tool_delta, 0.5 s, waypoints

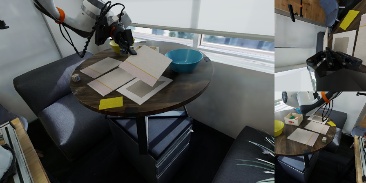R -44 238 585, 44 38 -81, -34 91 23, 3. Camera 382, -7 60 80, 99 11 0

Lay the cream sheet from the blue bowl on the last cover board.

R494544509497529510498
